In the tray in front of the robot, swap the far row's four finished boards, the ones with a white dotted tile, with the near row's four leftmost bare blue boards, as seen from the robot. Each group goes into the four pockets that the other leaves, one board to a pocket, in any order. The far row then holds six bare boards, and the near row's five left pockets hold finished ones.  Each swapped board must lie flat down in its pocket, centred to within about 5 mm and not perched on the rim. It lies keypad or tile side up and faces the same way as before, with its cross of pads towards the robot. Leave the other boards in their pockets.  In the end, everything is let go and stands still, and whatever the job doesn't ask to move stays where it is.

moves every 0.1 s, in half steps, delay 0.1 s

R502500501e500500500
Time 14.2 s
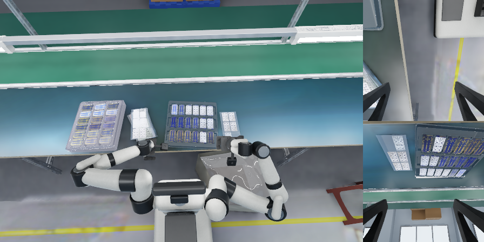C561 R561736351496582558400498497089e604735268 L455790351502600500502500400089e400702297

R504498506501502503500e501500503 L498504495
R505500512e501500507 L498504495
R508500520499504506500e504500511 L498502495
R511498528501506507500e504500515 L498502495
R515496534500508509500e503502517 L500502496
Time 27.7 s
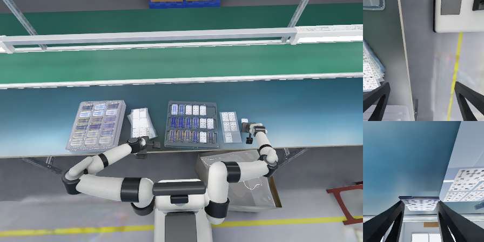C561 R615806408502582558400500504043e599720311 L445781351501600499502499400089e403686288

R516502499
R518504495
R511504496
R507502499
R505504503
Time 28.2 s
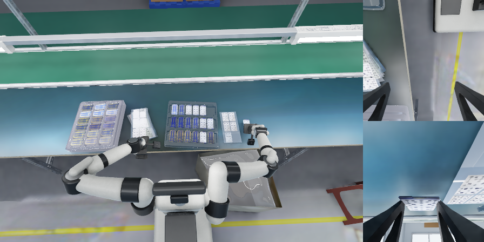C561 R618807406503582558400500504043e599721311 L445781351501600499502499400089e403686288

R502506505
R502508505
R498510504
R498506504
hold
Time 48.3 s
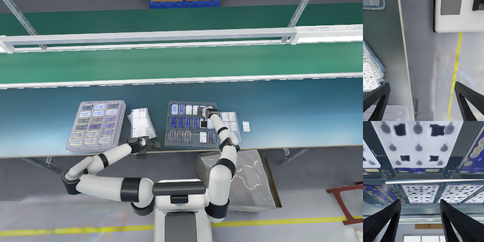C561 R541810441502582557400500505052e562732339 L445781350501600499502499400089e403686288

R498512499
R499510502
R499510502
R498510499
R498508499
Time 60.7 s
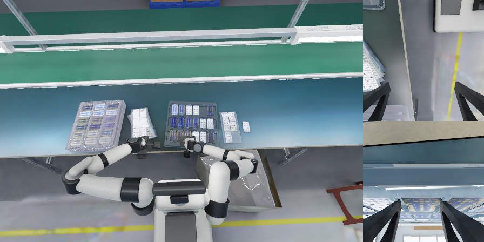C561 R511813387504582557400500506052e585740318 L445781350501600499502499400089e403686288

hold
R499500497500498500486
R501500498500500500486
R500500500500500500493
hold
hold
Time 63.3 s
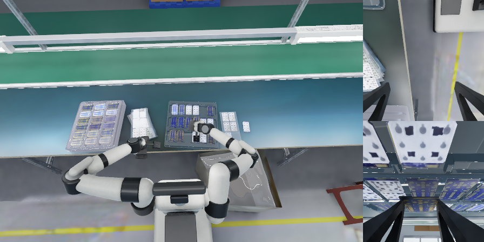C561 R528806414503584555400501504043e582732326 L445781350501600499502499400089e403686288

R526490561
R527488560
R527492564
R527492560
R518492553
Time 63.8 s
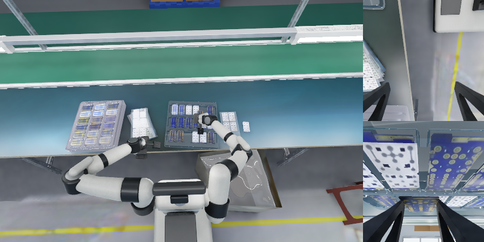C561 R537806429504583555400502506043e575732331 L445781350501600499502499400089e403686288

R513496546
R515496543503500504500
R512496535
R504496520
R500498518
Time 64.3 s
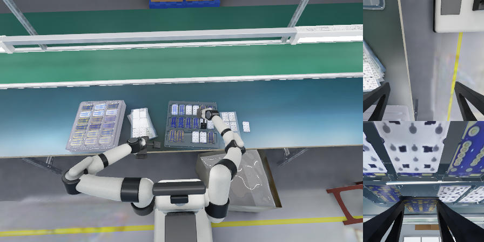C561 R540807437503583556400500505043e568732336 L445781350501600499502499400089e403686288

R502500519
R506498519
R502498514
R501496512
R498498508
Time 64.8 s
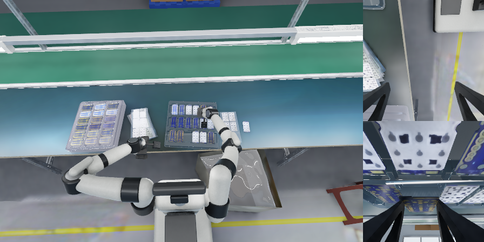C561 R541808440503583556400500504043e564732338 L445781350501600499502499400089e403686288

R499502506
R500506504
R500506504
R499500506
R499496506
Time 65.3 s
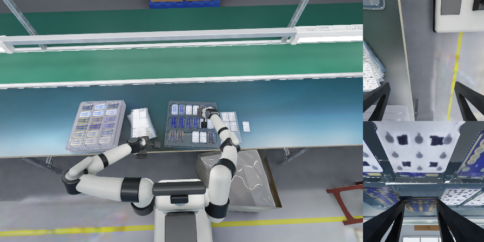C561 R541809440503583556400501504043e563732338 L445781351501600499502499400089e403686288

R501494507
R501494507
R501494507
R499494506
R500496504
R501498503
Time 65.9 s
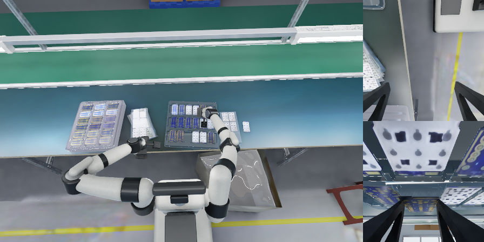C561 R541809440502583556400500504043e563732338 L445781351501600499502499400089e403686288

hold
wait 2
R500506500
R500512500
R498512499
R495514496
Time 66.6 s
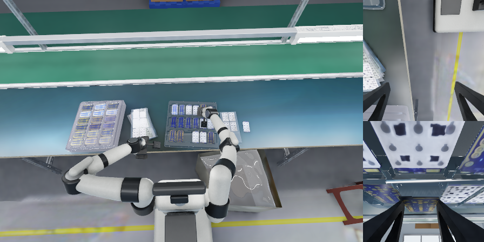C561 R541810441503582557400500505043e562732339 L445781351501600499502499400089e403686288

R497514496
R501516498
R501514498
R499510497
R496508498
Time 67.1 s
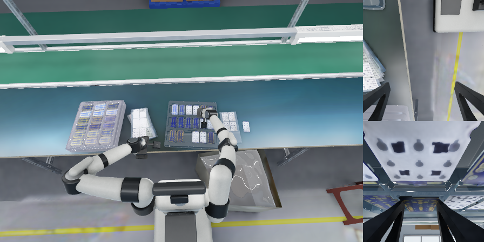C561 R541812441503582557400500505043e561733339 L445781351501600499502499400089e403686288

R498506499
R499506497
R499504497
hold
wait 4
R500500500500500500514
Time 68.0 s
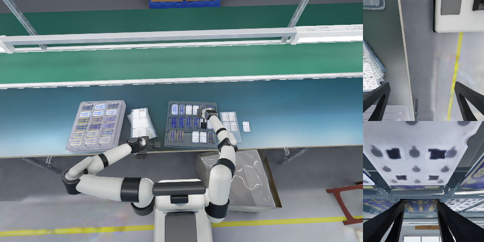C561 R541813441503582557400500505043e560734339 L445781351501600499502499400089e403686288

R500500500500500500508
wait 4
R500498500
R502498501
R504486502
R500474500
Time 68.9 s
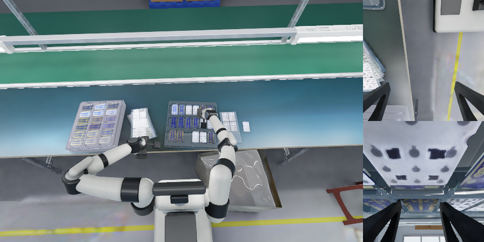C561 R541813441502582557400499505052e561733339 L445781351501600499502499400089e403686288

R491462500
R479460498
R462472501
R457488501502500496500
R459500498
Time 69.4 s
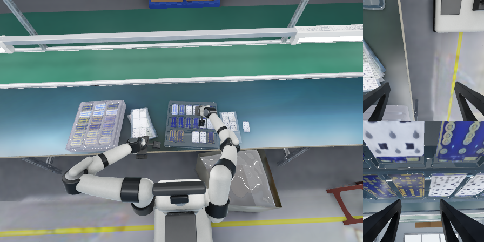C561 R536805442503581558400500506052e562732339 L445781351501600499502499400089e403686288

R467502499
R476506499
R480508499
R487510500
R491510500
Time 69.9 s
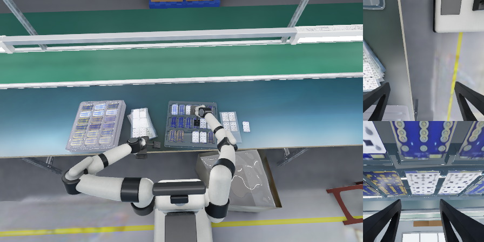C561 R528805442501581558400499504052e559732339 L445781351501600499502499400089e403686288

R496506500
R500508500
R504512500
R504516497
R501514498
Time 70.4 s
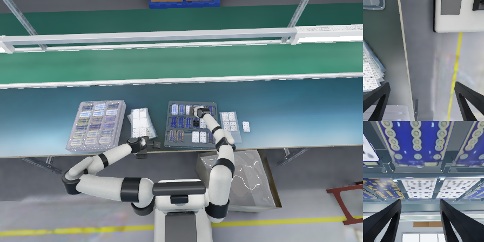C561 R528808442503581558400500505052e557733340 L445781351501600499502499400089e403686288

R500508500
hold
hold
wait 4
R500506500
R501512498
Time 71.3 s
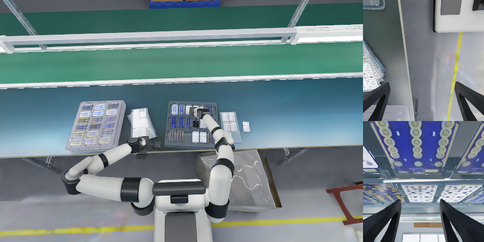C561 R528809442503581558400500505052e556734340 L445781351501600499502499400089e403686288

R502514496
R499512497
R500512500
R497512501
R498510499
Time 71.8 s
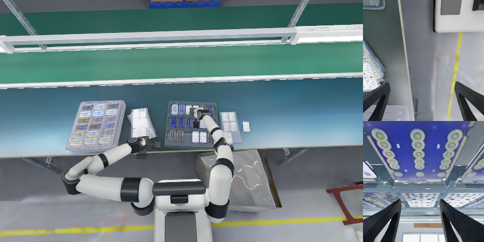C561 R528812442503581558400501505052e555735340 L445781351501600499502499400089e403686288

R499508497
R498506499
R500504500
hold
hold
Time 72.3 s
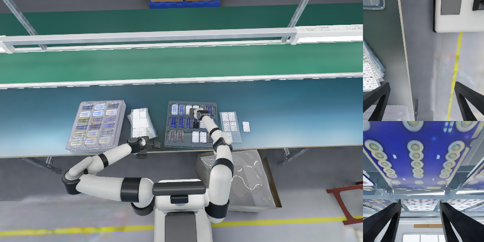C561 R528813442503581558400500505052e554735340 L445781351501600499502499400089e403686288

hold
R500502500500500500487
R498502499500500500487
R501500498500500500493
hold
R503502499
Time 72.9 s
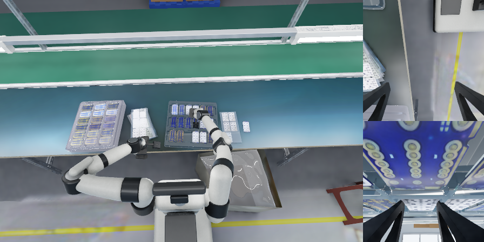C561 R528813442503581558400500505043e555735340 L445781351501600499502499400089e403686288

hold
R501500498500500500506
hold
R503490499
R502480501
R502470501
R503468499
R496468485
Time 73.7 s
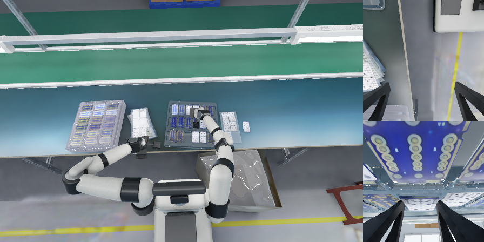C561 R528810441502582558400498506043e559735338 L445781351501600499502499400089e403686288

R493470472
R490482448
R493488437
R498500445
R497504447
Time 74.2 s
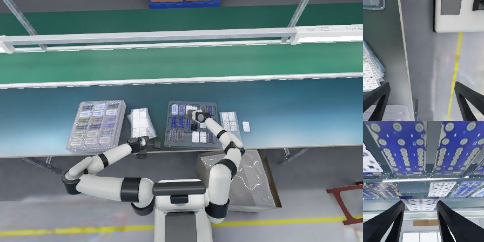C561 R523804430501581558400498504043e570734333 L445781351501600499502499400089e403686288

R490500439
R480498428
R491504454
R497504456
R491500445
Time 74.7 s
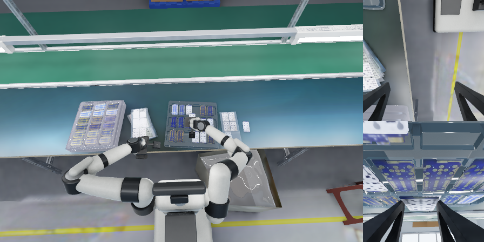C561 R521804417503581559400499506043e579735328 L445781351501600499502499400089e403686288

R476500426
R486506451
R493504454
R490500444
R478498427
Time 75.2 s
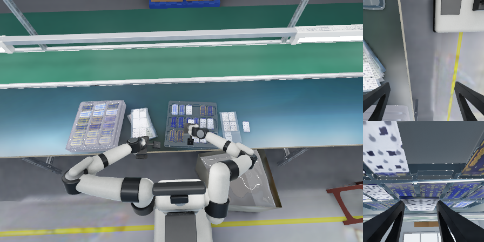C561 R516804403503581559400499506043e583735323 L445781351501600499502499400089e403686288

R486502451
R498504463
R497504465
R489504459
R489506463
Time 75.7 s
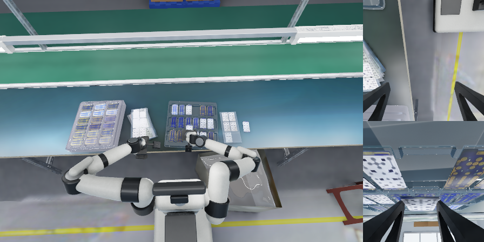C561 R512805392502582558400499505043e586736320 L445781351501600499502499400089e403686288

R498502481
R498502486
R498504486500500500500
R496508480
R498506486
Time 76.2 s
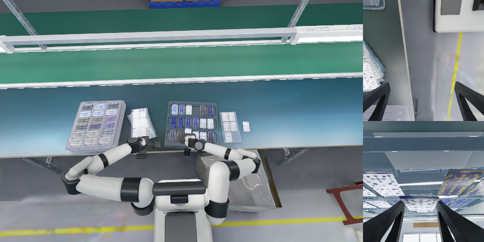C561 R511806387502582558400498506043e587737318 L445781351501600499502499400089e403686288

R498502490
R498504495
R501508498
R501512498
R498512499
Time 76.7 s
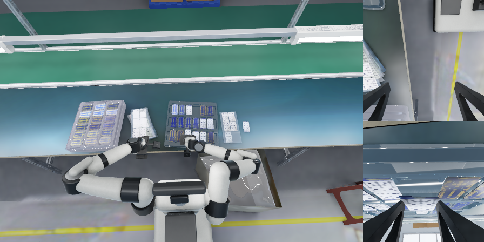C561 R511808386502582558400499505043e587738318 L445781351501600499502499400089e403686288

R498508499
R496504498
hold
hold
hold
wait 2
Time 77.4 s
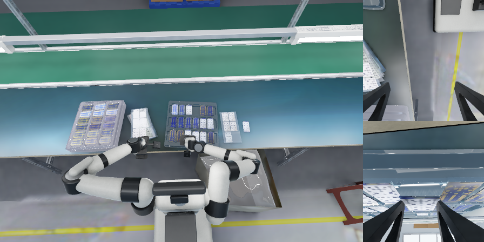C561 R511809386502582558400499506043e587738318 L445781351501600499502499400089e403686288

R500506500
R501510498
R499510497
R497510496500498500500
R497510501
